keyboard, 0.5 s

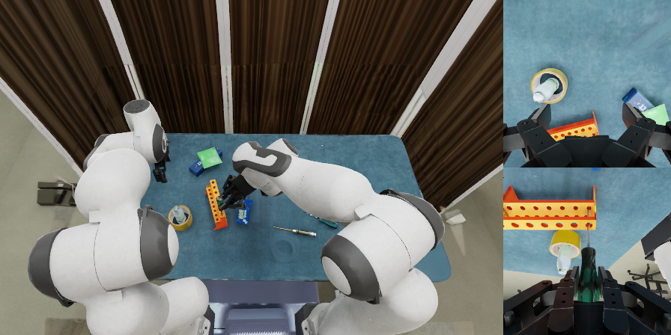R -95 933 461, -66 72 -21, 30 -1 -95, 23. L -309 901 574, 0 100 0, -4 0 100, 85. Camera 1133, 1 84 55, 100 -1 0

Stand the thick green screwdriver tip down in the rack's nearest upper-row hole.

R> f12 x23 L> x1
